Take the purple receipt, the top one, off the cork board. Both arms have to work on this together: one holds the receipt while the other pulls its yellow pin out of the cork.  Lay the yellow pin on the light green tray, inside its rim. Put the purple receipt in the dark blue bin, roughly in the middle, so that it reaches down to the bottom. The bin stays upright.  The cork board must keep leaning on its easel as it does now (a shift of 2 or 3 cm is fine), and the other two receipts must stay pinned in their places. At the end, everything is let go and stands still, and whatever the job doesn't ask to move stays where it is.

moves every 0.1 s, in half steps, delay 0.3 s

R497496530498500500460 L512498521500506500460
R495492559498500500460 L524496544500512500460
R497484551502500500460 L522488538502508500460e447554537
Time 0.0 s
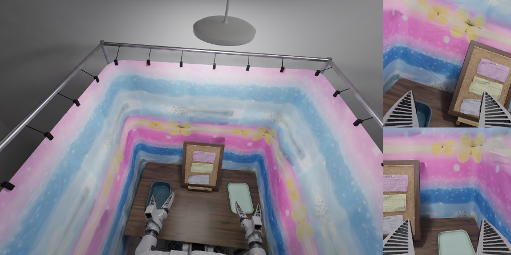C548 R591777346510536593599501489119e554737187 L463777358512535593595469500119e460738194

R491482551502500498460 L522484540504510500460e438550544
R483486562498500498460 L526492546502514502460
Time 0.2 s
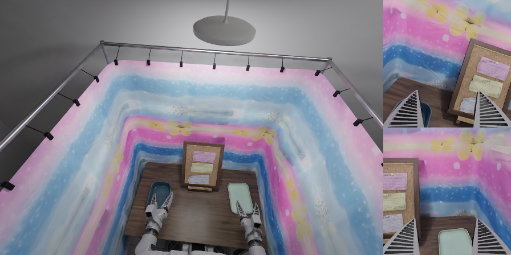C548 R591778349510538592599501488088e555742189 L464778360514536592595469498088e459741196

R483480574500498500473 L531492555500514502484
R479476576500500500488 L529488558502514502500
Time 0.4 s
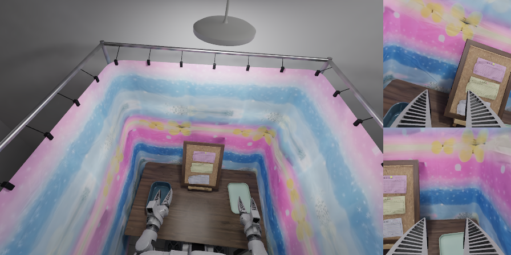C548 R590777353510537592599501488055e556750195 L467776364517536592595469495054e454748201

R473478575 L529488558502514502500e460564588
R472478573 L531490557502514500500e460554590
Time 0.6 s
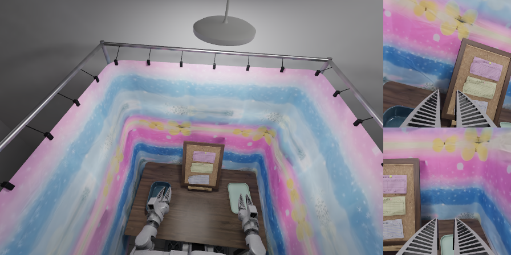C548 R588777359510539592599501489023e558758203 L469776368521536591595469490026e450754207

R470482567500500498500 L527490558502514502500
R466486565 L527490558502514502500
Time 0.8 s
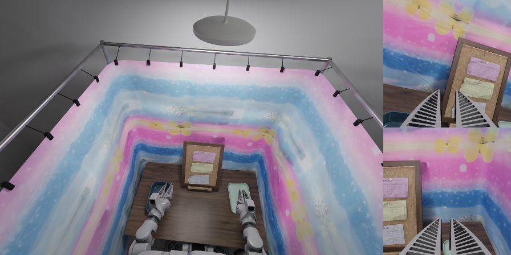C548 R585776366510540591599501489015e559766213 L472776374525536590594470486025e447761215

R464484566498500498500 L529490556502514502500
R462486564e485520598 L531490555502514502500
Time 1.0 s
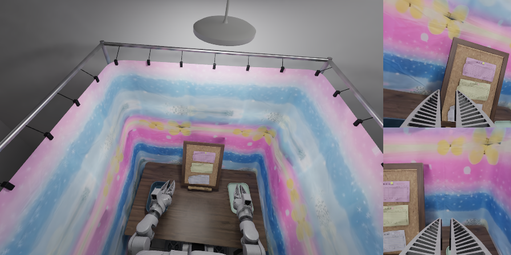C548 R582774373510540591599501489015e559771223 L475775379529536589593470481025e443766224

R459484562 L533490555500514500500
R455488560498500500500 L533490555500516500500e458510588
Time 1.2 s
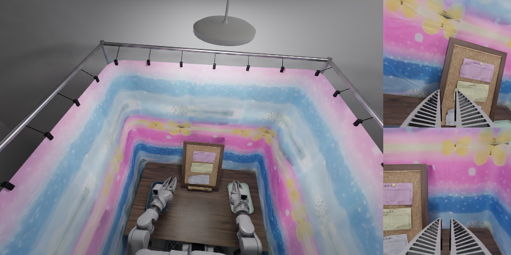C548 R578774379510541591599501489015e558775233 L478775384533536587593471477025e441770232

R455490556e466496571 L533490555502516500500e453500583
R453486556498500500500 L525496556502512504500
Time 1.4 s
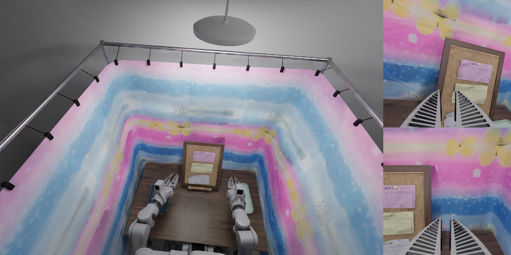C548 R574773385510542590599500489015e556776241 L480775390537536586592471473025e438772241

R453490554 L529492554502512502500
R451492553496500500500 L531490553502514500500
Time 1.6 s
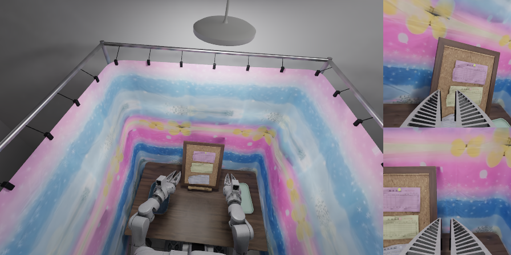C548 R569772390510543590599500489015e554776248 L484774395542536583590470467025e435773249

R449494553 L531494553500516500500e459482578
R443494553496500502500e438466548 L531494553500514502500e457476576
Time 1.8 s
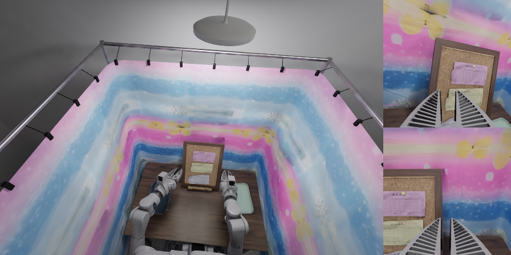C548 R564772396510543590599500489015e550775254 L487774400545536582589471464025e431773257

R445494553496500502500e446466545 L523494558502512504500
R437492554 L527494556502514502500
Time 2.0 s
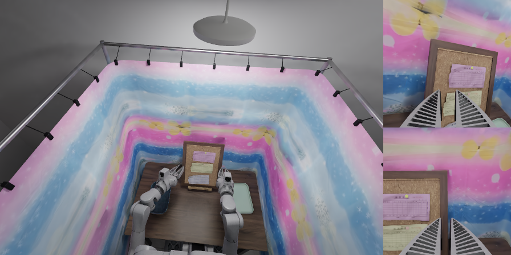C548 R559772401511544589599499489015e545773258 L491774405550536579586471459025e429772264

R444490551498500500500 L527494556502514502500
R447494553 L527494556502512502500
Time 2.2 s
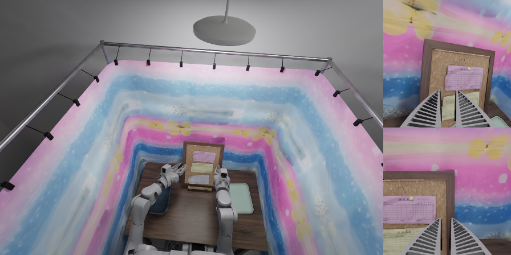C548 R554772406511546588599499488015e540770263 L494774410553537576584471455025e425770272

R447496555498500500500 L529494556502512502500
R450498551 L527494552502512500500e484466564
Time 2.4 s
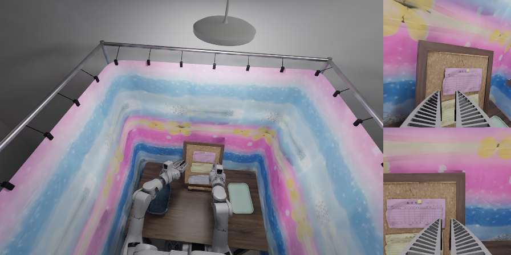C548 R548772411510547588599500489015e536767266 L497774415557537573582472450025e423768278

R469494533 L513494535502508500500e486474541
R481496530 L510496527502506502500
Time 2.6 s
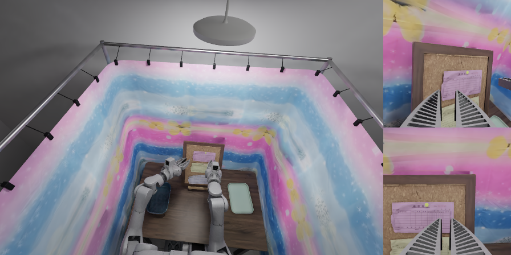C548 R543772416510548587599499489015e533765270 L501775420560537571580472446025e421765285

R481502532498500500500 L518500524500506500500
R481502532 L514498525500506500500
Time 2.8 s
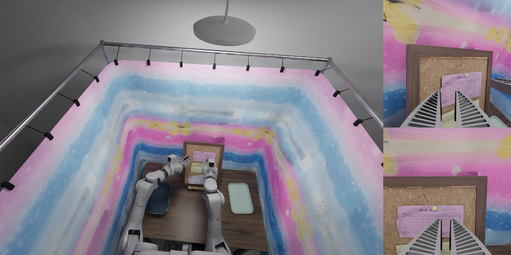C548 R538773420510548587599499489015e532763274 L503775424563537568578472443025e420763291

R486498527 L512498521
R488498521 L510498519502504500500
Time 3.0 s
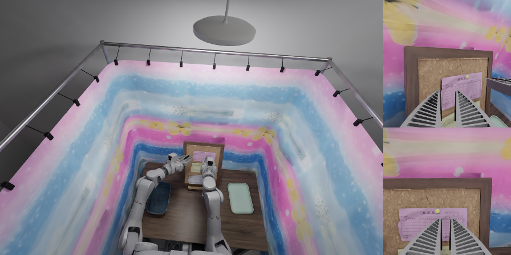C548 R537773423510549587599499489015e532762276 L505775426565537567576473441025e420761294

R491500517 L509498513
R495500514e518506520 L505498512502502500500
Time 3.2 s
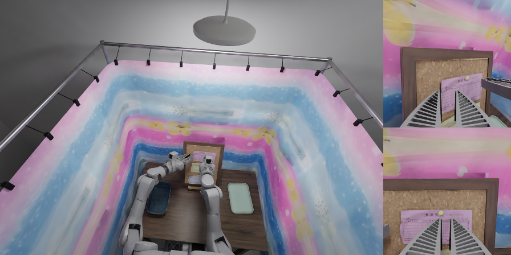C548 R535774425510549586599499489015e532761279 L506776428566537565575472440025e420760297

R497502514e522508522 L507500509
R507500515 L507500509500502502500
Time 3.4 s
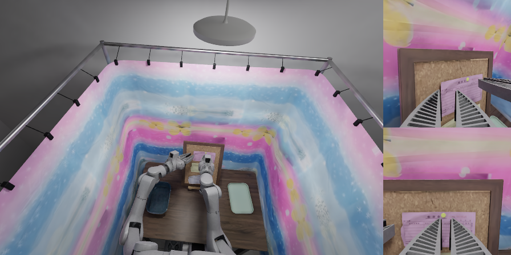C548 R534774427510549586599499489015e533761280 L507776430567537565574473439025e420759298

R503500514 L507500507500504502500
R499502512 L505500508
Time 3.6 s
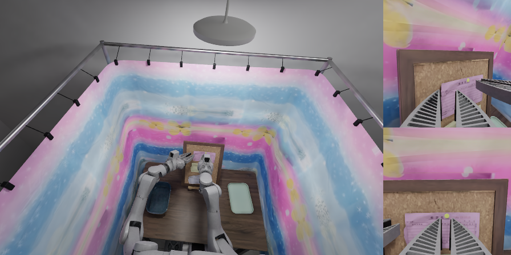C548 R532774428509549586599500489015e534762282 L508776430567537564574473439025e420758299

R499502508e522506520 L503500506
R499500506e522506518 L502498504
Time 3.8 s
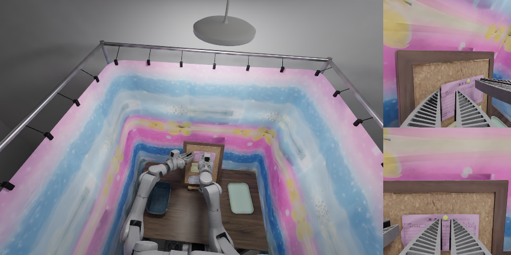C548 R533775429510549586599499489015e535762283 L509776431567537564574473438025e421758300

R507494505
R498496502
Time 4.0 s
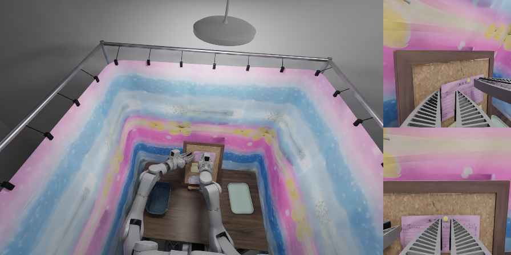C548 R533775430510549586599500489015e536762284 L509776432568537563573473437025e420757301

R498498500
hold
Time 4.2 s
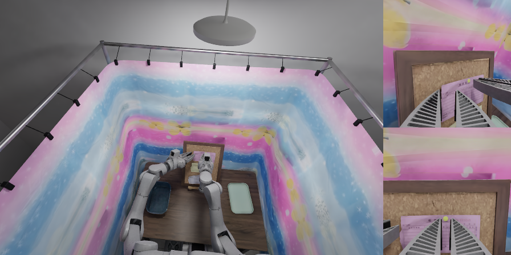C548 R533775431510549586599499489015e538763285 L509776432568537563573473437025e420757301

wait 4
R500498502496500500500 L505502508500498496500
R500498504492500501500 L507504515499496492500
R500500504488502501500 L508506517
R498500504488502501500 L506508518
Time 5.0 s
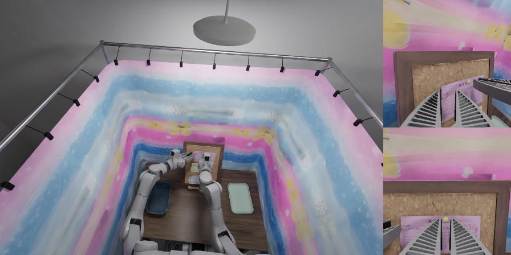C548 R533775431510549586599499489015e538763286 L509776432568537563573473437025e421757302

R497500506488500501500e500474540 L503504514
R499500506486500499500e502474542 L503502510
